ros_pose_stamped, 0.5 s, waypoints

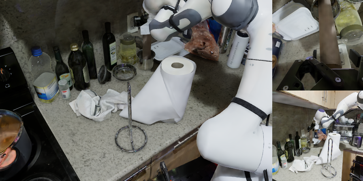R 792 -140 254, 59 -19 -79, 30 95 0, 73. Camera -165 379 846, 66 -32 -69, -44 -90 0
pose: {position: {x: 0.7924, y: -0.1400, z: 0.2536}, orientation: {x: 0.145, y: 0.934, z: -0.050, w: 0.324}}
gripper: {position: 0.0731}

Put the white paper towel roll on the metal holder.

pose: {position: {x: 0.5666, y: -0.1203, z: 0.3198}, orientation: {x: 0.362, y: 0.885, z: -0.101, w: 0.276}}
gripper: {position: 0.0620}
